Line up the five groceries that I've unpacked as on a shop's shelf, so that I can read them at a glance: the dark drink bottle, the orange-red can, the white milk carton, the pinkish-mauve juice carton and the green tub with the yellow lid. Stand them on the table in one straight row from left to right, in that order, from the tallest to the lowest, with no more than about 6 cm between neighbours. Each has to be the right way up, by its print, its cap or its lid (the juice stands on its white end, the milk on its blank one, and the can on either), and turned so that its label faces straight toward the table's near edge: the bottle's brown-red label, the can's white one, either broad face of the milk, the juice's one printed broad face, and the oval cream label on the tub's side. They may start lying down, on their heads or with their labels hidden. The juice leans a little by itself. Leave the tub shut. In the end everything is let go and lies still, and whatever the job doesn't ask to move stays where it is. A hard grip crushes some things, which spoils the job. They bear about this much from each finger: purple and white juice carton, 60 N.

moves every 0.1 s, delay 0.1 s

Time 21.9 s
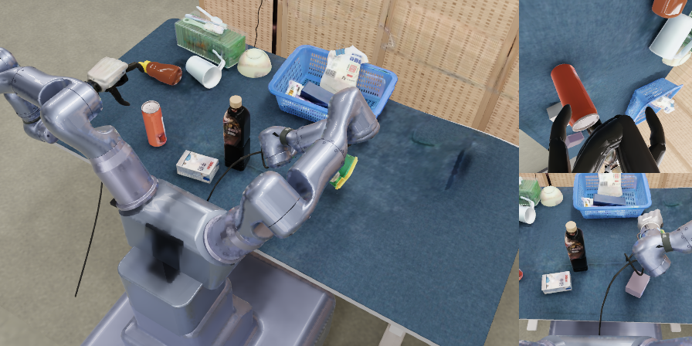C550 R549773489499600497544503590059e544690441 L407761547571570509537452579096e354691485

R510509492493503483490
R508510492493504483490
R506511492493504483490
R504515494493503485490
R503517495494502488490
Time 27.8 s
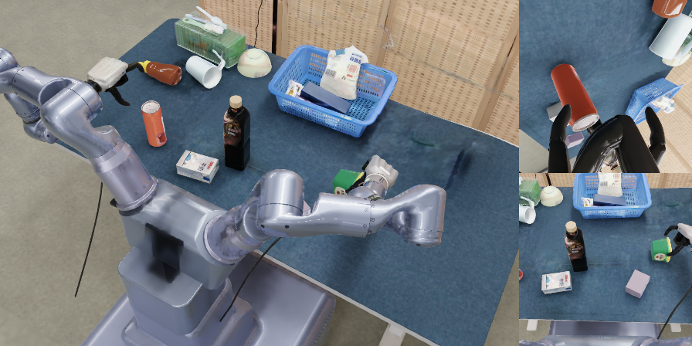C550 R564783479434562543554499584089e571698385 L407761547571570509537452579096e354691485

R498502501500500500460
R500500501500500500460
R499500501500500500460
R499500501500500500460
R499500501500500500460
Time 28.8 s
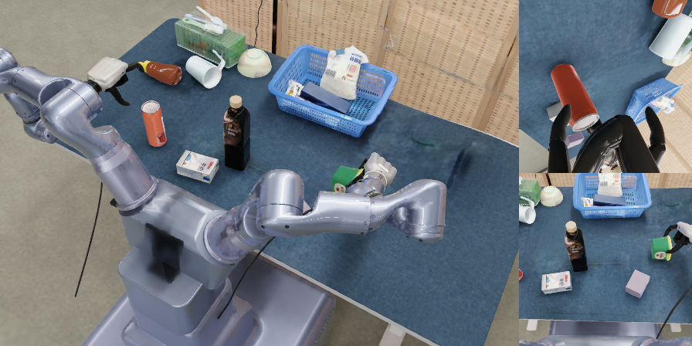C550 R563777479433561543554500584069e571694386 L407761547571570509537452579096e354691485

R502495501
hold
hold
R502496498496500493490
R503493495491499487490
R503491496490500486490
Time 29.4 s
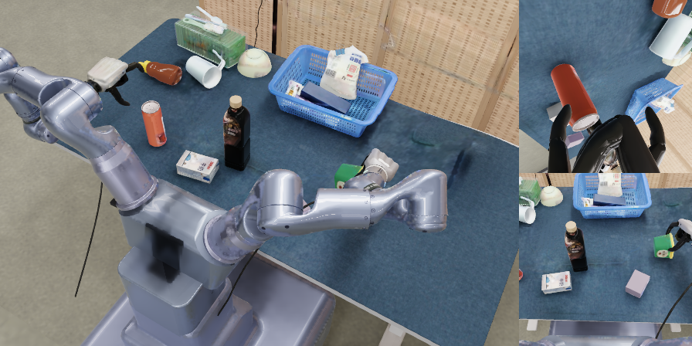C550 R564775478439570537553500585069e571689390 L407761547571570509537452579096e354691485

R504493497491500485490
R503495497491500485490
R503496497490500485490
R502497496490500485490
R502497496490500485490
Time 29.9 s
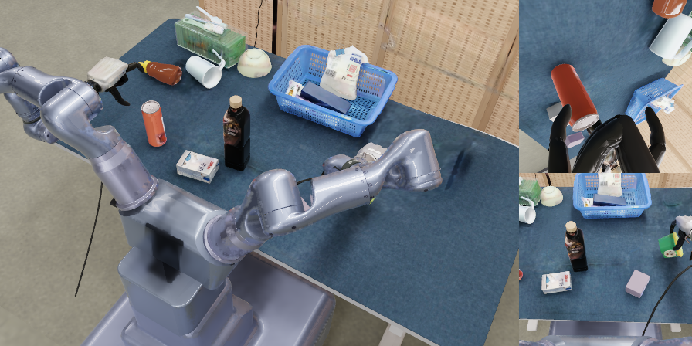C550 R566773475462590522553501585069e568682406 L407761547571570509537452579096e354691485

R502498495490500486490
R502498495491500486490
R503500493491499485490
R503501493490499485490
R503502492490500484490
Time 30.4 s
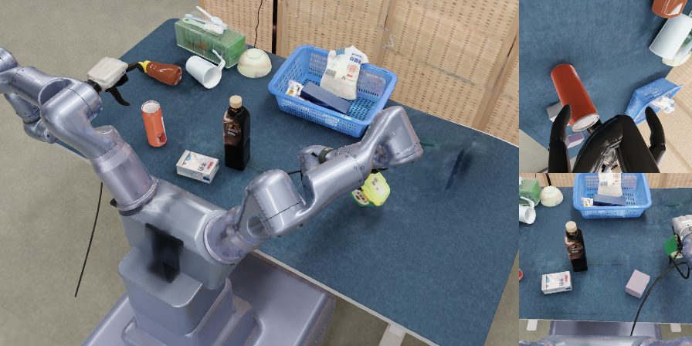C550 R568772472491600503552503585069e561685423 L407761547571570509537452579096e354691485

R503502491491499484490
R503504489491499484490
R504504488491499484490
R502506487491499484490
R503508485491499484490
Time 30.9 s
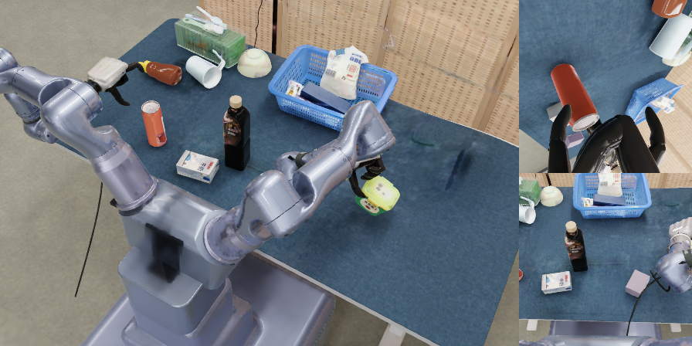C550 R570774466517598488552502586069e552695434 L407761547571570509537452579096e354691485

R502510485491499484490
R502511486492499483490
R500515490493499486490
R500517493494499490490e476524509
R500513496497500494490e480515507
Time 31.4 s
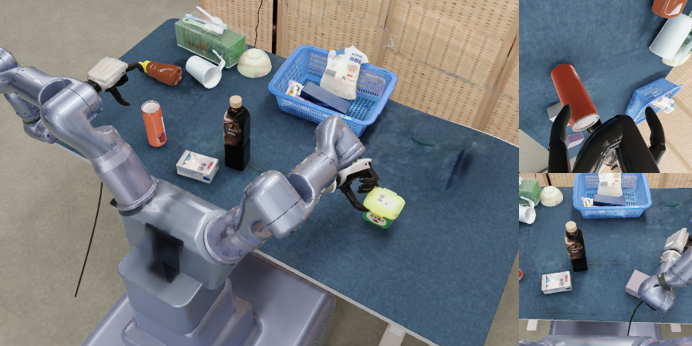C550 R571781460541588476551500586069e542709441 L407761547571570509537452579096e354691485

R500510499498500497490
R500509500
R500508500
R500508499
R500505498
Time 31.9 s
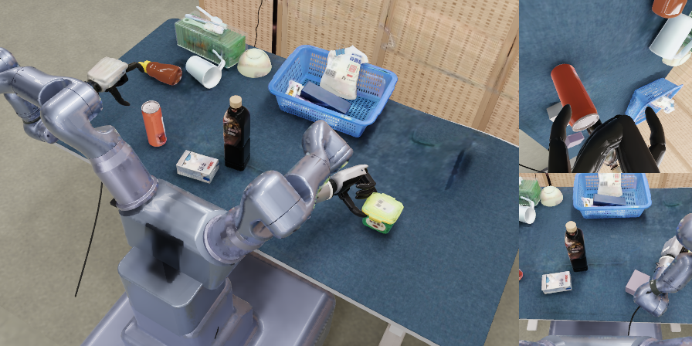C550 R571785460543587474551500586069e537713442 L407761547571570509537452579096e354691485

R500505498e493502503
R501506499e492502503
R500506500
R500504500
hold
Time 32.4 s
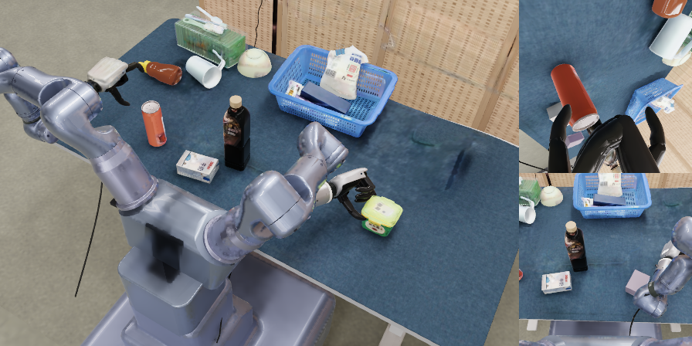C550 R571788460543587474551501586069e535714443 L407761547571570509537452579096e354691485

hold
hold
R500500500500500500533 L506497490499501500500
R500499500500500500533 L512494479498502501500
R500498500500500500521 L514494470496503501500
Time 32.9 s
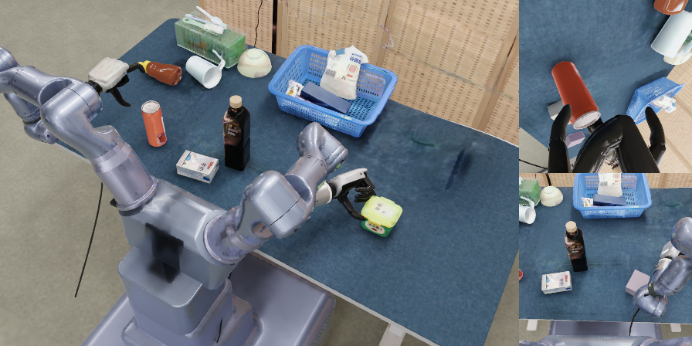C550 R571788460543586474551501586086e535714443 L410760543570571508539453579096e354690484

R499498500500500500506 L513497467495503500500
R499497501 L512499468495503500500
R496493503 L513503469495502501500
R494488504e492489508 L515506469495502501500
R494486505e490487509 L517508468494502500500
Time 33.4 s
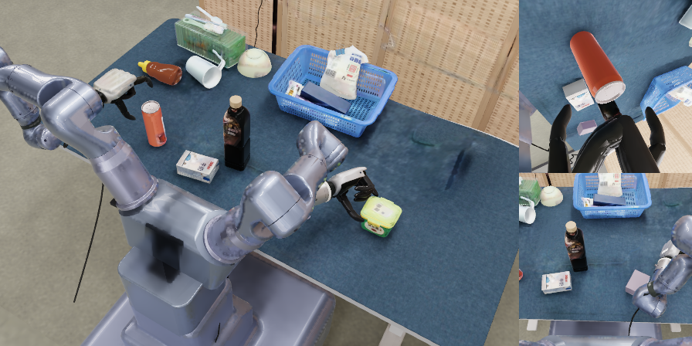C550 R569786460543587474551501586089e535712444 L416760527569572499543460581096e352688482

R496491504 L511505480496501500500
R496486506502499502500 L513508482496501500500
R495479508503498504500 L517514478495500501500
R496472511504498504500 L522517473493500500500
R498483507502499503500 L514510483495500499500
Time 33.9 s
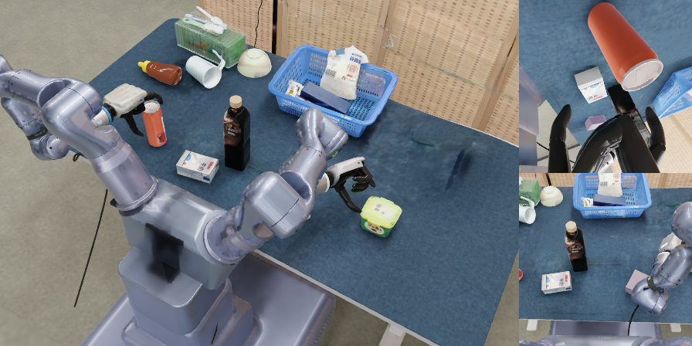C550 R567777463540589477549500587089e535702446 L424765516567574492546468583096e352694481

R503481509503498504500e504470502 L515513488494499500500
R506476512504497508500e510458498 L520520487493498502500
R509468515505496508500 L528522483491498500500
R505480510504498505500 L518512490494498499500
R505485509504498505500 L516511494494498499500
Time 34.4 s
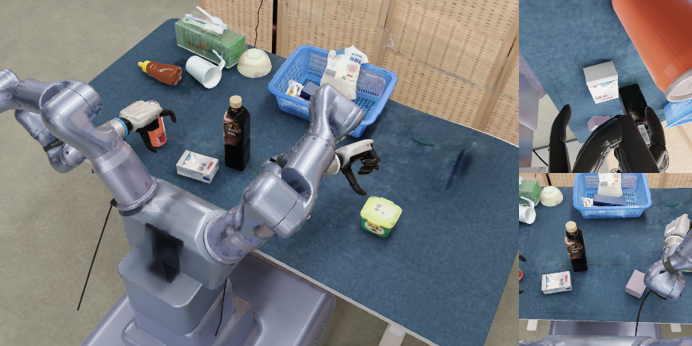C550 R570766469530594485545499589089e541684443 L433774510566574485543479588096e355705481

R505486510503498507500 L516515496494498500500
R508483509503499507500 L519515495493498500500
R505487507503498506500 L515512496495498500500
R503491505502499504500 L511507497496499499500
R503494504502499504500 L508507499496499500500
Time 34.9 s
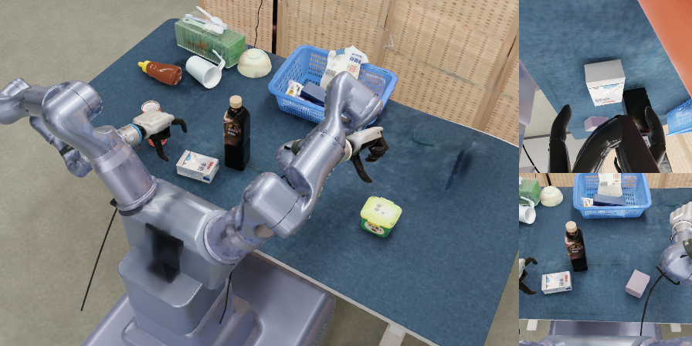C550 R572760472522597490543499590089e546674437 L439780508566573481541487590096e359712483

R503495505502499505500 L507506500497499501500
R503495504502499504500 L508505499497499500500
R503495504501499504500 L507505499497499500500
R502496504501499504500 L506505499497499500500
R502496504502499504500 L506505499497499500500
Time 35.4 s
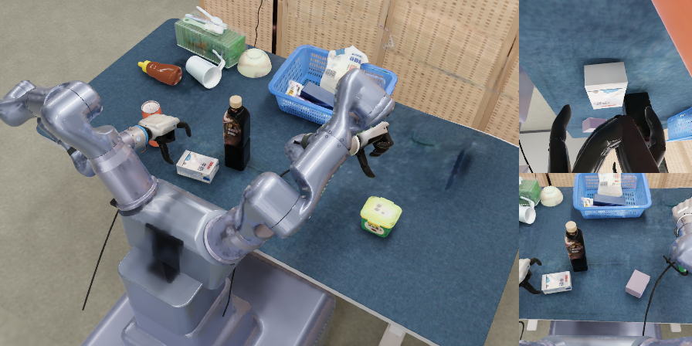C550 R574758474515599493542500591089e549669431 L442783508566572478539492592096e362714484

R502497504502499503500 L505504499497499500500
R501498502 L504502500
L502500500
hold
hold
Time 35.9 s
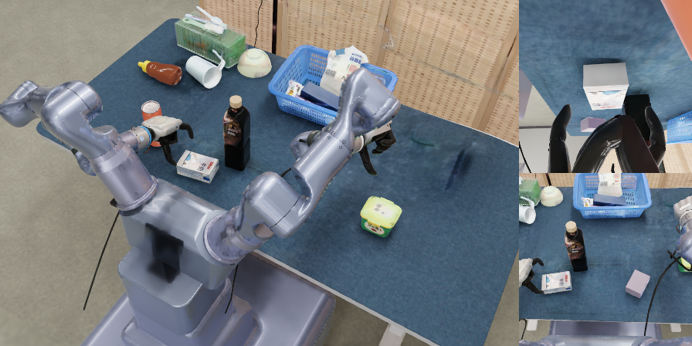C550 R574757475512599495541499591089e551667429 L443784508566572477538495592096e364716485

hold
L506509499497499500500
L511517498494498500500
L511519497495499500500
L509516498
L506513498
L505511498
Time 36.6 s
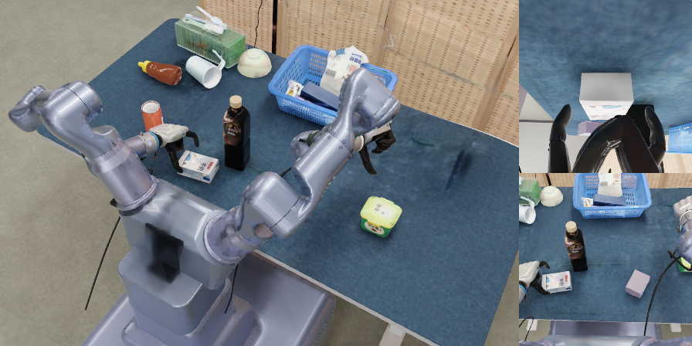C550 R574757475512599495541499591089e551666429 L447792507566570474536500593096e367720486

L502506499501500500460
L501502499501501500460
L500500500500500500460
L499500501500500500460
L499501501500500500460
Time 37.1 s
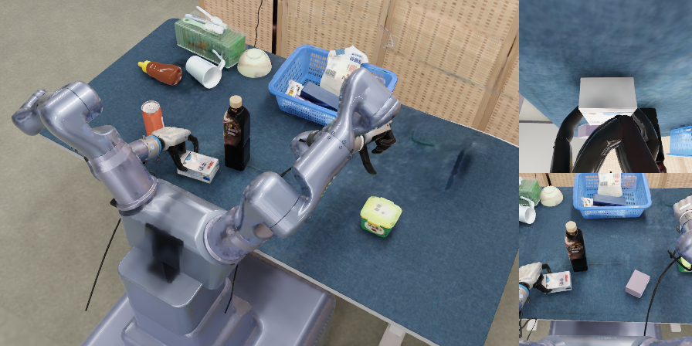C550 R574757475512599495541499591089e551666429 L448794506566570474537500593060e368722485

L499501500500500500460
L499495500
L499489500
L500481501
L502476502
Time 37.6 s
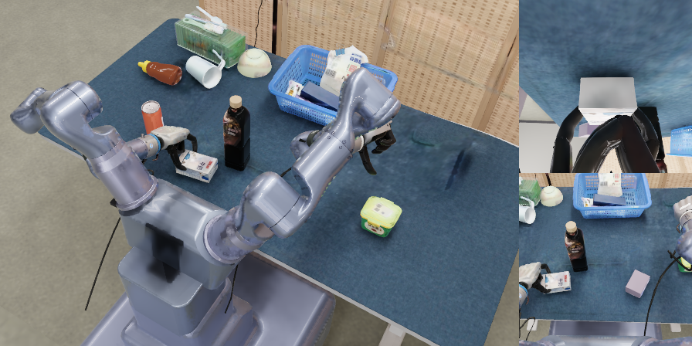C550 R574757475512599495541499591089e551666429 L448791506565571474537501593060e368720486

L502484502
L502493502
L501498501
L502497501
L502498501
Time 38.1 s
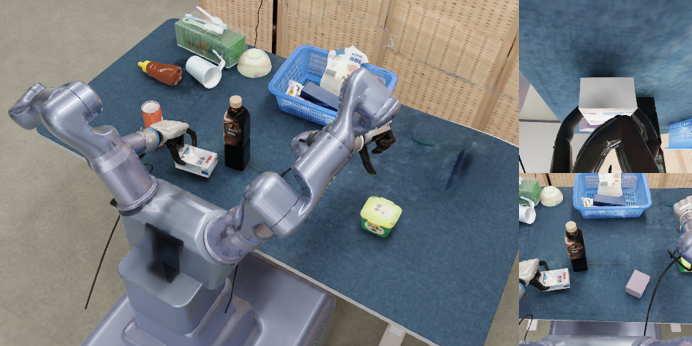C550 R574757475512599495541499591089e551666429 L448787506566571474537500593060e367718487

L502498501
L501498501
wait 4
L503492510501499501490
L505485519502498502490
L504485529505497503490
